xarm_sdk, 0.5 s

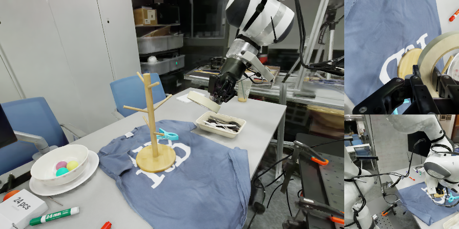R 495 -35 234, 29 52 -81, 44 68 59, 21. Camera 344 491 470, 46 -77 -45, -87 -50 -4
arm.set_servo_cartesian([495.0, -34.7, 233.8, 143.7, -1.8, 148.5])
arm.set_gripper_position(203)

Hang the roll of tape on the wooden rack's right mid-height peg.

arm.set_servo_cartesian([612.0, -64.2, 241.0, 112.3, 0.1, 148.2])
arm.set_gripper_position(0)
